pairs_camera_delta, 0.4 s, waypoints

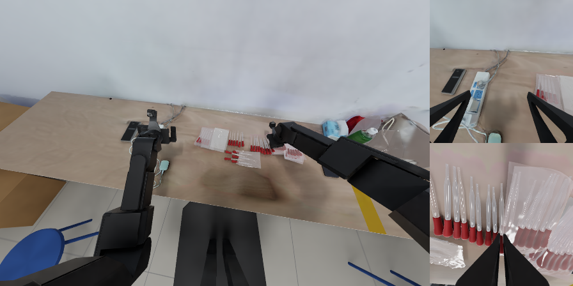R 330 22 693, 2 52 85, 99 -11 4, 5. L -243 -67 555, -8 -46 88, 99 4 12, 99. Base. Camera 643, -1 -50 -87

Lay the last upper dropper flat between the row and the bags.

R: position x=+0 y=-8 z=-32 rotation rx=+0.1 ry=-0.1 rz=-0.6 grip=-3 | L: position x=+0 y=+0 z=+0 rotation rx=+0.1 ry=+0.0 rz=-0.1 | base forward=+0 left=+0 turn_left=+0.0
